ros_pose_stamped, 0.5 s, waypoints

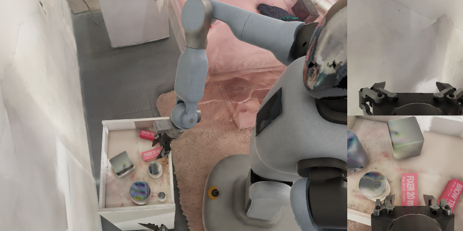R 440 -54 37, 38 20 -91, 46 -89 0, 61. L 417 337 399, 93 -24 -29, -25 -97 1, 103. Camera 291 376 1224, 7 -46 -88, -99 -16 0
right_pose: {position: {x: 0.4403, y: -0.0539, z: 0.0368}, orientation: {x: -0.948, y: -0.231, z: -0.211, w: 0.053}}
right_gripper: {position: 0.0610}
left_pose: {position: {x: 0.4166, y: 0.3372, z: 0.3993}, orientation: {x: 0.796, y: -0.099, z: 0.592, w: 0.077}}
left_gripper: {position: 0.1032}

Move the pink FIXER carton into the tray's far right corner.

right_pose: {position: {x: 0.4494, y: -0.0523, z: 0.0190}, orientation: {x: -0.948, y: -0.231, z: -0.213, w: 0.051}}
right_gripper: {position: 0.0232}
